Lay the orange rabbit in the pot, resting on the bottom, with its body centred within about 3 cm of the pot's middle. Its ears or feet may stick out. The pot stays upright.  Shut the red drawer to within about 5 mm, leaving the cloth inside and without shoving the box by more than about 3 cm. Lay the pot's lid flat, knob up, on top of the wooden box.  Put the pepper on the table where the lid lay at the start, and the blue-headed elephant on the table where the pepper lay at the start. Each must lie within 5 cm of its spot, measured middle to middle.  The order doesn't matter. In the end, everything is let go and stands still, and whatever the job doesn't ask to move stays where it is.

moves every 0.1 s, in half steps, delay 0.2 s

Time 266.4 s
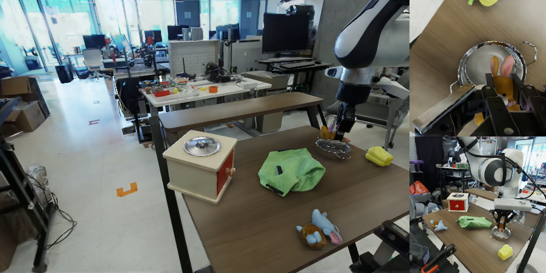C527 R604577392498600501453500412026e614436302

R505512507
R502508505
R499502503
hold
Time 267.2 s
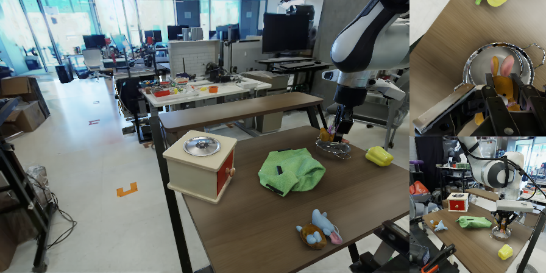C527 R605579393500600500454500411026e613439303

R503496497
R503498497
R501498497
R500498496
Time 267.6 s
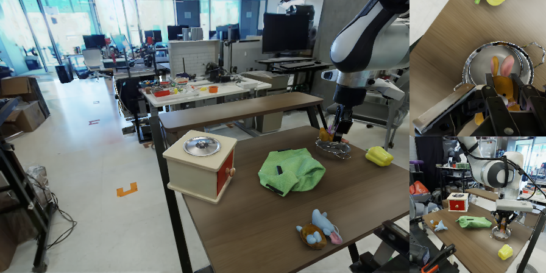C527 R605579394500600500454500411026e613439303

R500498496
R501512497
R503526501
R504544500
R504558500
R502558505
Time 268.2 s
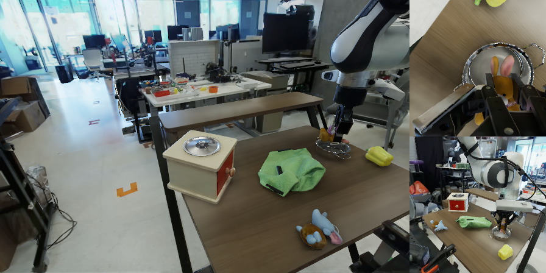C527 R605580393500600500454500411026e613439303

R499552513
R499542512
R498534505
R500530504
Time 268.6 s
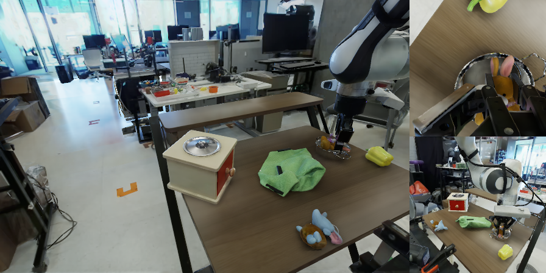C527 R606586391501600498454498411026e612442304

R500530504
R499530503
R499528503
R499528503
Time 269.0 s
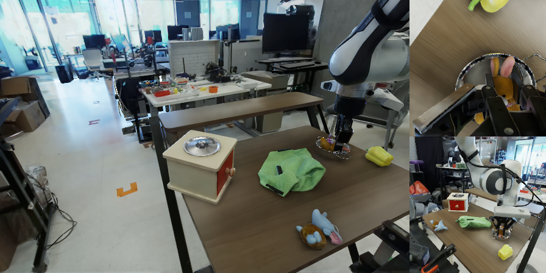C527 R606586391501600498454499411026e612443305

R498526501
R496516500
R495502502
R495498502
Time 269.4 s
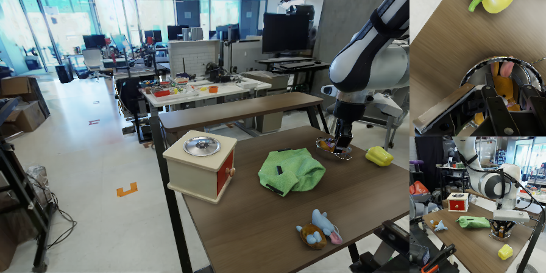C527 R606590391501600500454500411026e612445305

R495498502
R495498502
R495498502
R496498502
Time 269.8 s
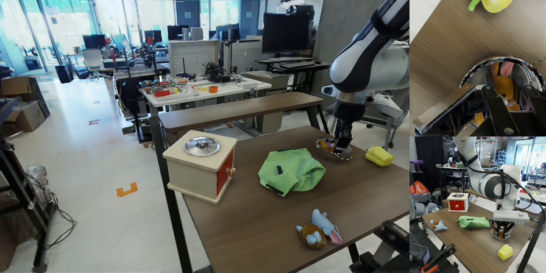C527 R606590391501600500454500411026e613445306

R496498502
hold
hold
hold
hold
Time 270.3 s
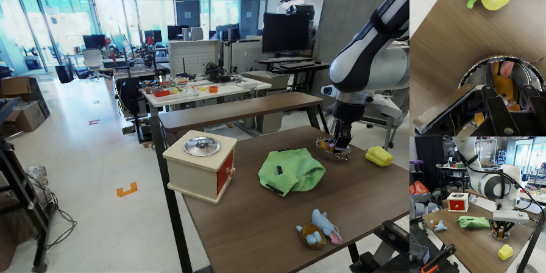C527 R605590391500600500454500411026e613445306

R501498502500500500520
R501496502500500500520
R501496502500500500520
R502496504500500500511
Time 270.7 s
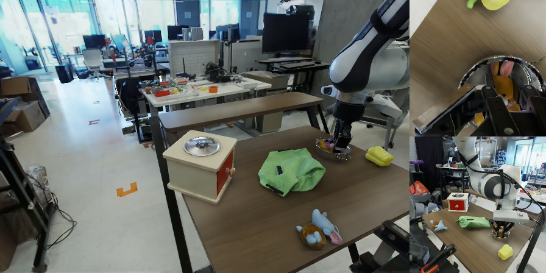C527 R605590391500600500454500411030e613445306

R502496504
hold
R502482499
R502468495
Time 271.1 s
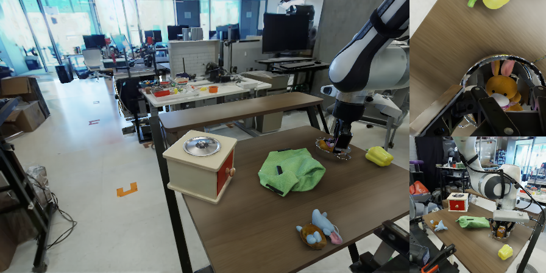C527 R605590391500600500454500411046e613445306

R503442492
R505420487
R489404459497498499500
R474396431495496498500
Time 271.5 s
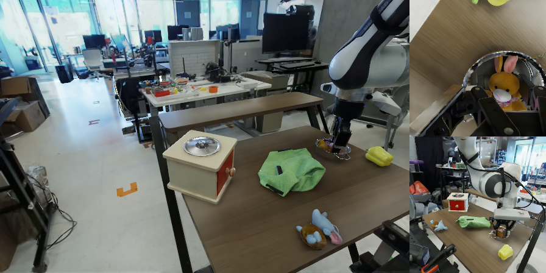C527 R605587393499600501454501411046e613444305

R442408383490480498507
R416422349487466495507
R400440323484446494512
R397454311482434495508
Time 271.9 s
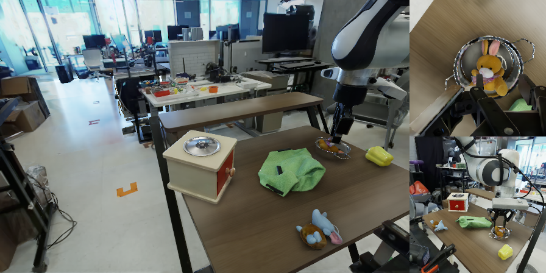C527 R599576389498600501458500409050e612434300

R402460312482424493513
R409464315482420493507
R415464321482416493512
R415466323482416495507
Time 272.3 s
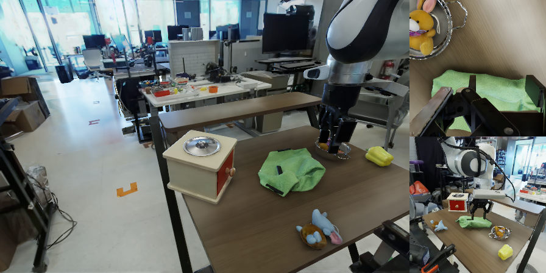C527 R580572366499600493489493401066e607424292

R417470327484422494506
R420476330484426494500
R434490345489442494500
R446502362492454492500
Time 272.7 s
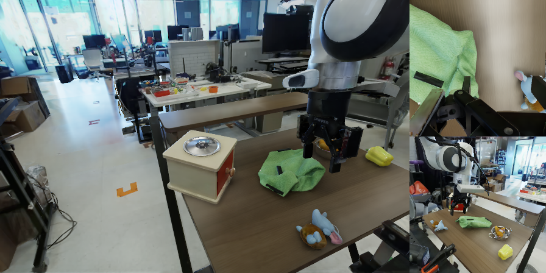C527 R562570342504599485529484406075e602418285

R476518397495472493500
R496530425499482494500
R513524459502492495500
R520518480503496497500
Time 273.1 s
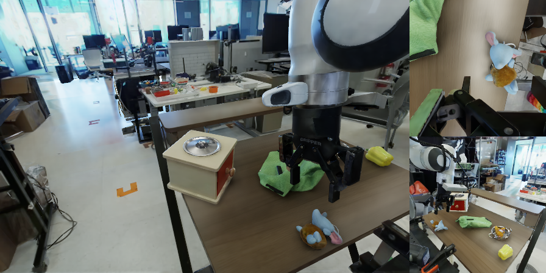C527 R551571323508598481549479415076e597417281

R520510491
R517504495
R518500496505498496500
R518500496505498496500
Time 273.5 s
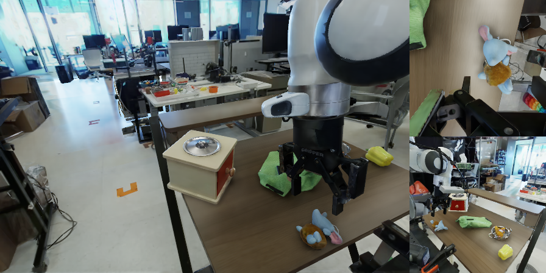C527 R551574320509598480550478416076e596418281

R515500495
R512498497
R507496497e508494499
R504492498
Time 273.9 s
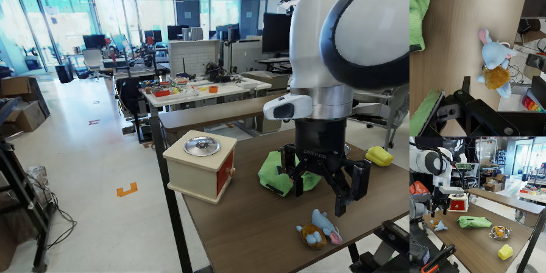C527 R552574320510598481551479417076e596418281

R502492499
R499492498
R497494499
R497498497
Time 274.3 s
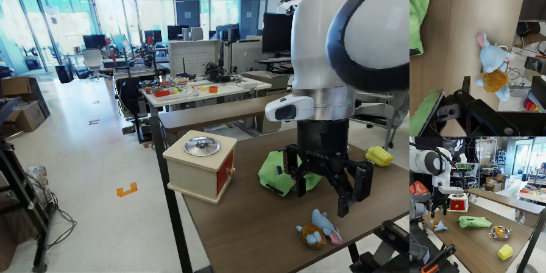C527 R553574320512598483551479416076e596417281

hold
hold
hold
hold
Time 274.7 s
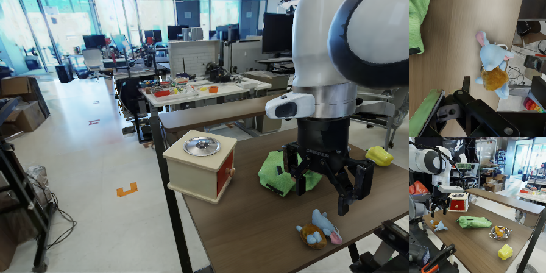C527 R553574320511598483550480416076e597417280

hold
R496524502
R495544502
R495568498
R497586497
R496584500
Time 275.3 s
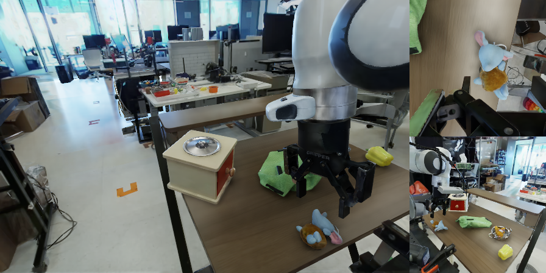C527 R553575319511598482550479416076e597418281

R495574504
R498558505
R502544505
R503532507
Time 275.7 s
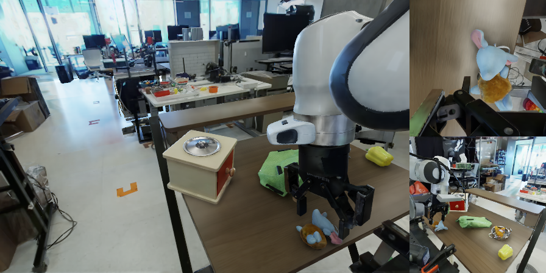C527 R554584316511598481550478416076e594423285

R502522510
R501516513
R499514513
R499512513
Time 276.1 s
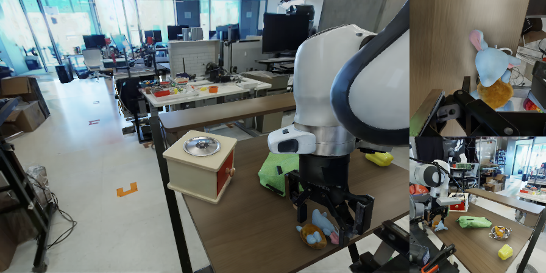C527 R554588315510598481550478416076e593425286

R499512513
R499512512
R498512510
R496508506
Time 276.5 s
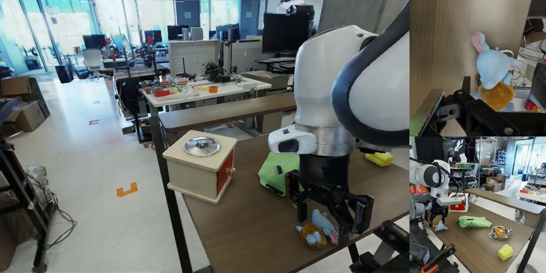C527 R554588316510598482550479416076e593426286

R497504503
hold
hold
hold
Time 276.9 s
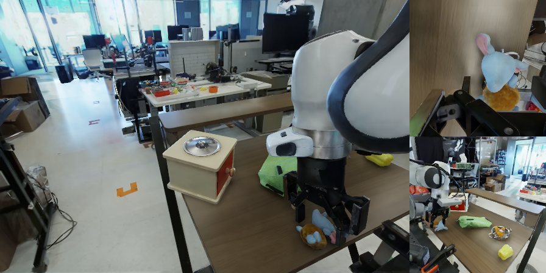C527 R554589317511598482551479416076e592427286

hold
hold
R501498497498500501460
R501498497498498501460
R501498497498498501460
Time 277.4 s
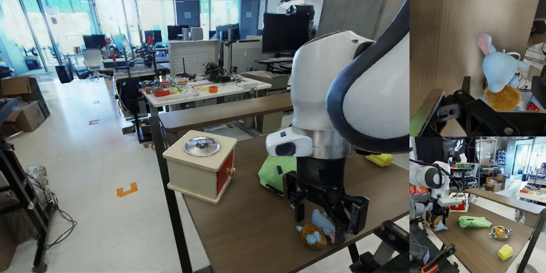C527 R554589317511598483550479416074e592427287

R501498497498498501460
R501498497498498501460
R501498497498500501460
R501498497498500501466
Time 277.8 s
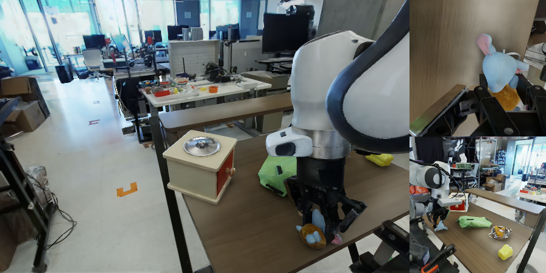C527 R554589317511598483550479416040e592427287

R501498497498500501468
R494474511498498501469
R488450523498498501469
R477430556498526501490
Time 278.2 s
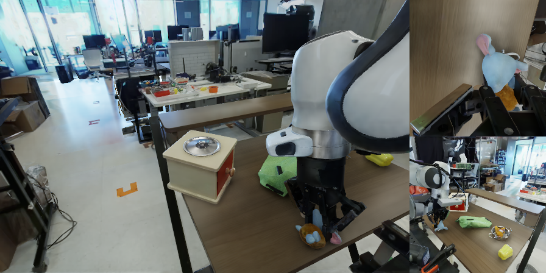C527 R554589317511598483550479416031e592427286

R465418585500556500490
R460426597500582500490
R460440597498596501490
R463458589497604499490
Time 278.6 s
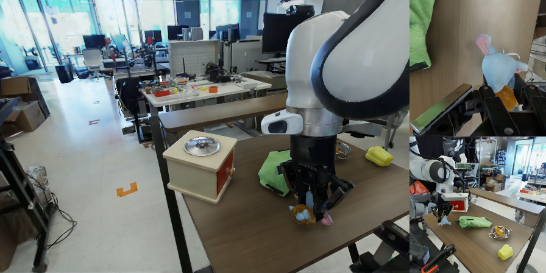C527 R551582325508598482539480410030e594424286

R465472583497606499490
R465482579497608497490
R462490578495608498490
R461494576495608498490
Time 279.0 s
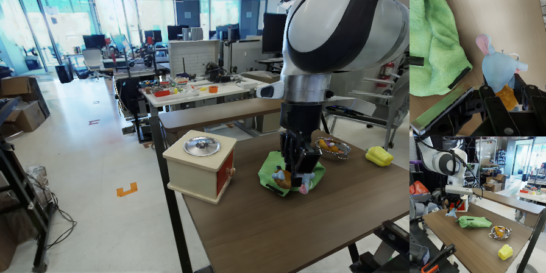C527 R546574339497598481491481402030e597424287

R462496578497606497490
R460498579497606497490
R459500579499606498490
R456504583499608498490
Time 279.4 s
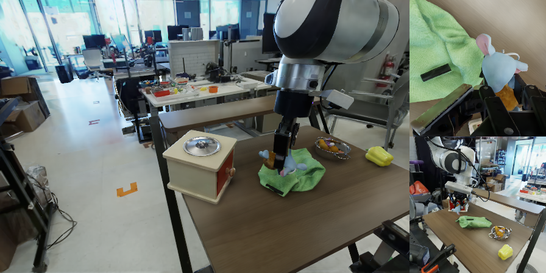C527 R543571351487598483443479421030e596426289

R456508587501608497490
R455516592501608497490
R455522596501608497490
R452542600504608498490
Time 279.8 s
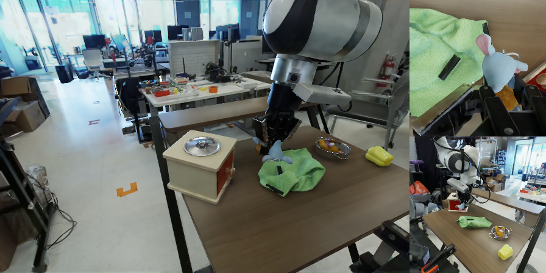C527 R539570360481598489413478455030e594429289

R454560603504608498490
R458582588504592498490
R462598573504578498490
R471592552504552498490
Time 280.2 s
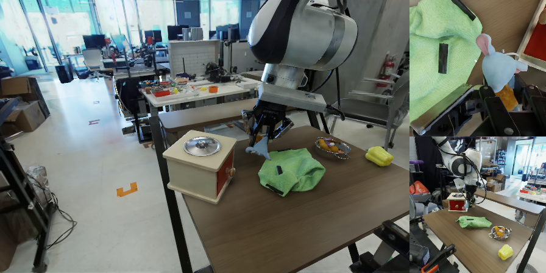C527 R535573374479598500403479511030e587437290

R476578539504530500490
R480554529504516500490
R483536525504510500490
R483518521504508500490
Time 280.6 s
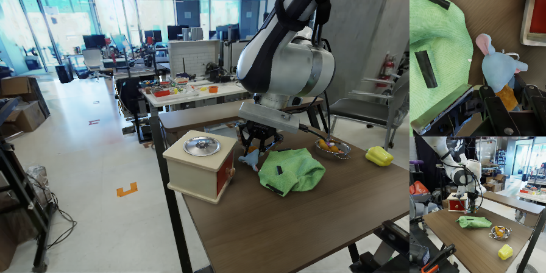C527 R533586379481598505408481535030e582449292

R484508518504506500490
R487504515504506500490
R488502512504506500490
R489504509504506500490
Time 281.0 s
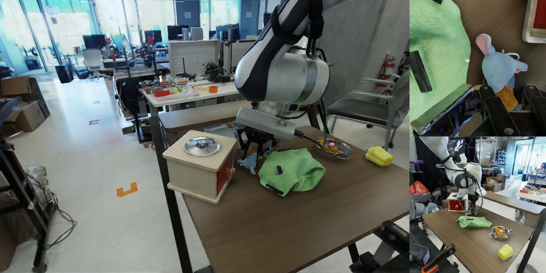C527 R532589381481598505409481536030e581453293

R489504509504506500490
R491504509
R493504505
R495504502
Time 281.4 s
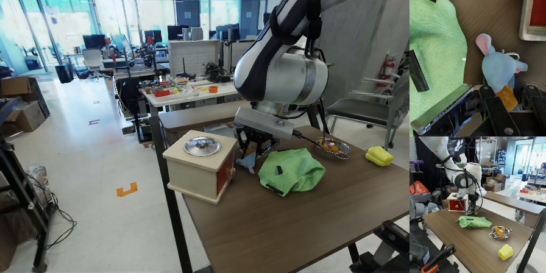C527 R531589382481598507409480537030e581454293

R499502503
hold
hold
hold
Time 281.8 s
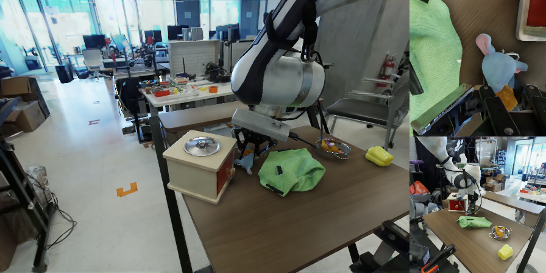C527 R530589382481598508410480538030e579455292

hold
hold
hold
R501498497498498501540
R501498497498498501540
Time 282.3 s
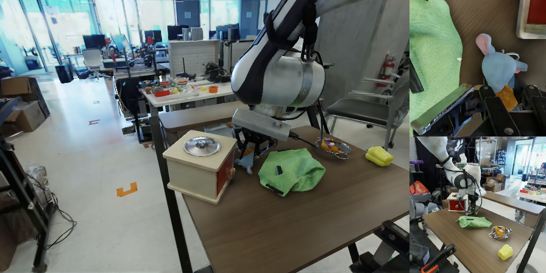C527 R530589382482598508410480538030e579455292

R501498497498498501539
R501498497498498501530
R501498497498498501520
R498498496498498501510
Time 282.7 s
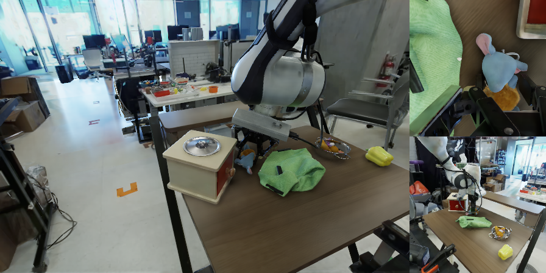C527 R530589382482598508410480538049e579455292

R504472494
R508444492
R513398490498498501505
R521360482
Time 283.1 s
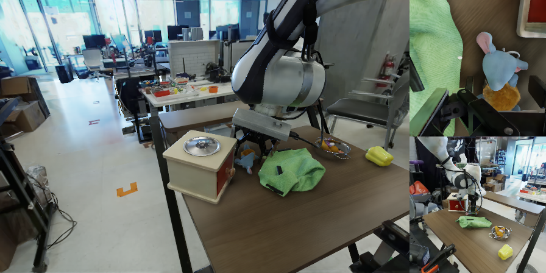C527 R531589383481598509410479538070e580454292

R524346476497498497513
R528346470496498495509
R526374465496498495511
R525404463497498493500
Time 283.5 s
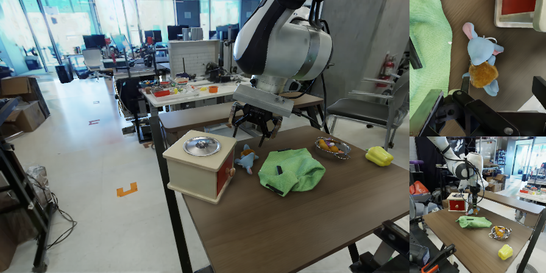C527 R530572385479597509410477538081e582444290

R524444465497500493500
R523474468499500492500
R521492473499502492500
R519500479499502492500
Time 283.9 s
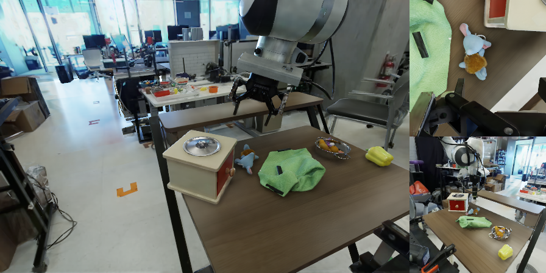C527 R531557384478597508410476537088e584434286

R516498482499502492500
R515496485499502494500
R511494486
R508492488
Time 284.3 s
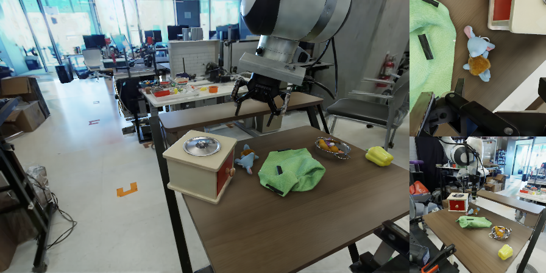C527 R532558382479598508410478537088e584432285

R504494494
R504496498
hold
hold
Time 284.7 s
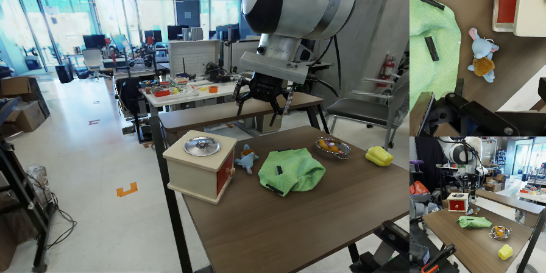C527 R533557381481598508410480538088e584431284

R499504503
R497502503
R497502503
R497502503
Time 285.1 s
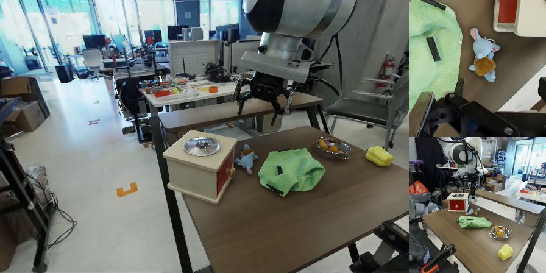C527 R534557381481598507410480538088e584430284

R497502503
R497502503
R497502503
R497502503
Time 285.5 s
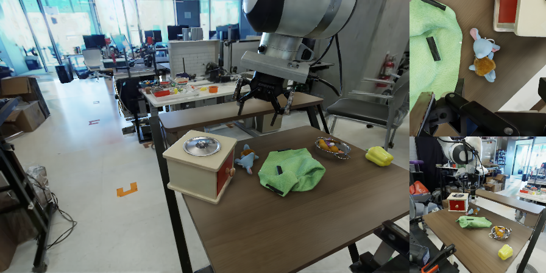C527 R534557381481598507410480538088e584430284

R497502503
R497502503
R497502503
R497502503
